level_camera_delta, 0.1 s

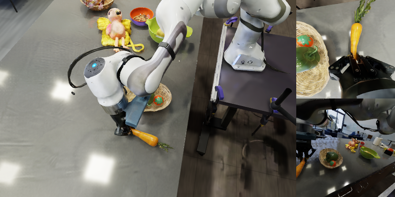R -57 783 389, 26 96 -10, -37 0 -93, 17. Camera 805, 1 82 57, 100 -1 0

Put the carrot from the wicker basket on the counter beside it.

R498501500500501501483
